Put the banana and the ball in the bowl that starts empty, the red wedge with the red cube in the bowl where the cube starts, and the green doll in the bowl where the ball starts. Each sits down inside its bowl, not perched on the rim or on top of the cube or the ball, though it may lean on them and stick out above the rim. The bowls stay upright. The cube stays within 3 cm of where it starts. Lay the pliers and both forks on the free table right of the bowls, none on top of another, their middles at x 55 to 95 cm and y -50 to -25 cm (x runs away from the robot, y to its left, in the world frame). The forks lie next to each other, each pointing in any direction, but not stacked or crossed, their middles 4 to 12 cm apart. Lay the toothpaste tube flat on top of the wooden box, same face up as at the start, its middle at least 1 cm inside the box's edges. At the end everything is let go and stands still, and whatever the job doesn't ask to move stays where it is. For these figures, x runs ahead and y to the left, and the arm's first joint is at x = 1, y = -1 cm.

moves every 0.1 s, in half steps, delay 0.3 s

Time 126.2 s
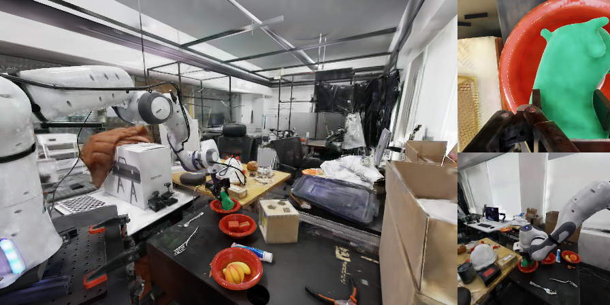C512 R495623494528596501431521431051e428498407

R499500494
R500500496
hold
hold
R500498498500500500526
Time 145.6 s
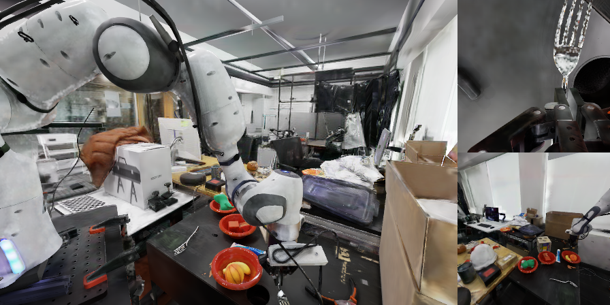C512 R537629363500600499400500498008e461479343

R516520502
R516520502
R514518502
R510514503
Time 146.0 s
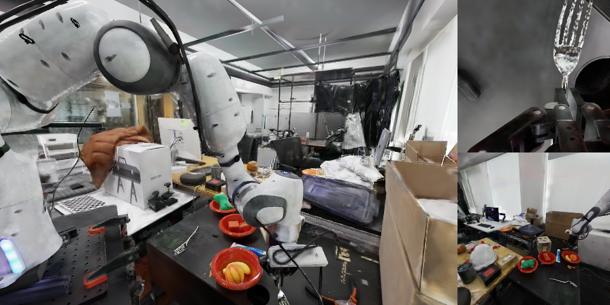C512 R538629363500600499400500498008e462480343

R508506503
R504500503
R500496502
R498494502
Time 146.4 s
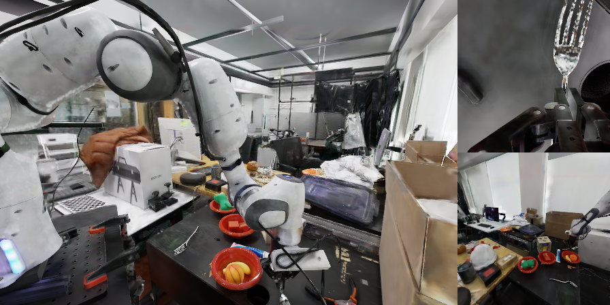C512 R539632363500600500400500496008e462482343

R496496500
R496496498
R496496498
R496496497
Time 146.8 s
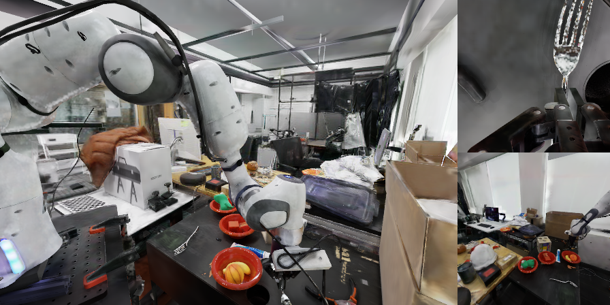C512 R540632364500600500400500496008e462483343

R496496497
R496496497
R496496497
R496496498
R496496498
R496496498
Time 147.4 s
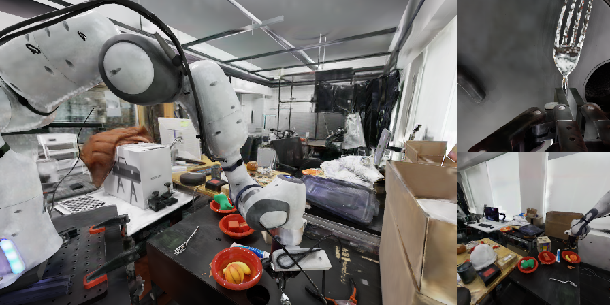C512 R540632364500600500400500496008e462483343

R496496498
R496496498
R496496500
hold
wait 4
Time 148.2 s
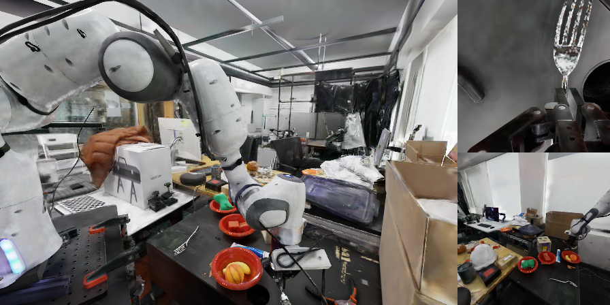C512 R539632364500600499400500496008e462483344

hold
R502516500502498498492
R502526498504496498492
R504532498506496497492
R506538499505498495492
R510540501505498495492
R514540502505500495492
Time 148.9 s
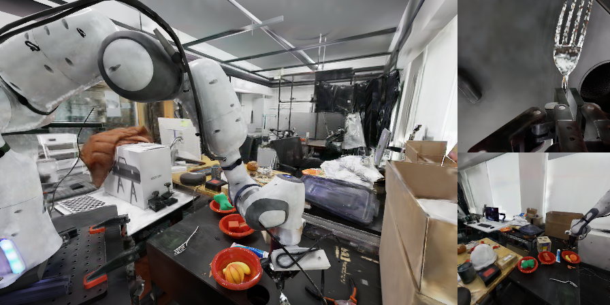C512 R539632363499600499400499495008e462483344

R519538504505500493492
R523536505505500493492
R525534505505500493492
R527532505505502493492
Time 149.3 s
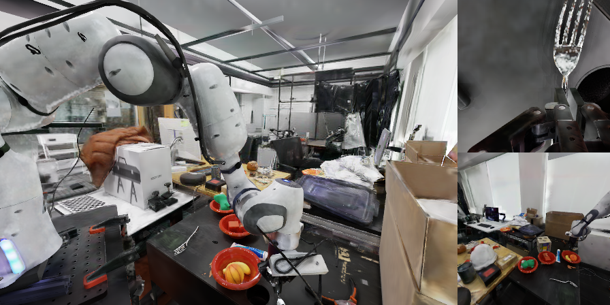C512 R537635363498600499400498494008e462484343

R527530505505502493492
R527528505505502493492
R527524505505502491492
R527522505505502491492
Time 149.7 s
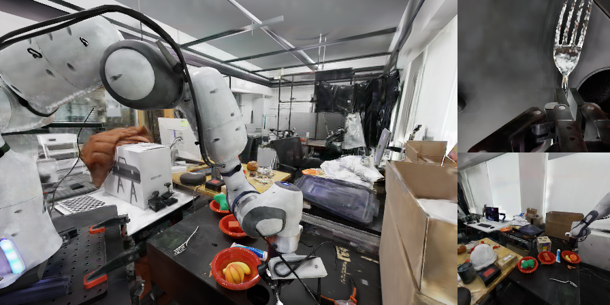C512 R536637363498600500400498493008e463486343

R525522503505502493492
R525520503505502493492
R521520504503500496492
R515514504
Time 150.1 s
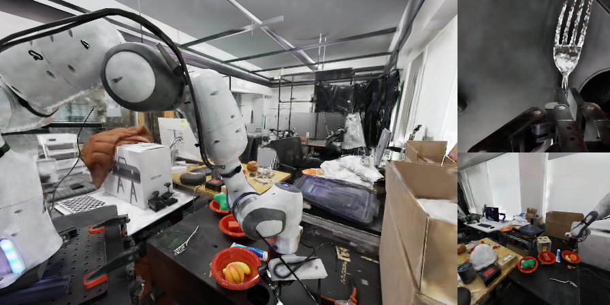C512 R537638363499600500400499494008e463487343

R509508507
R505504507
R499504506
R497504504
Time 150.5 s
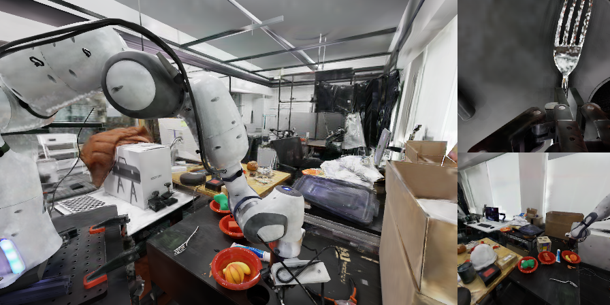C512 R539640363501600501400501494008e463489343

R494504503
R494504503
R494504503
R494504503500500500514
R494504503500500500512
R494504503500500500511
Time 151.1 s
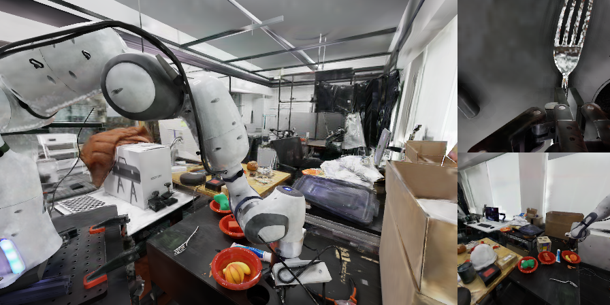C512 R540640363501600502400501494008e463490342

hold
R504492498
R504492498
R504492498
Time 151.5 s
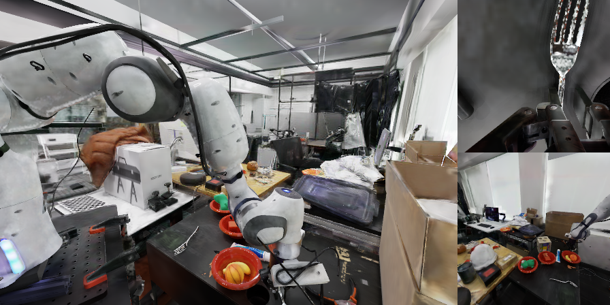C512 R539641364501600502400501494020e463491342

R502492498
R500494498
R498494498
R498494498
R498494498
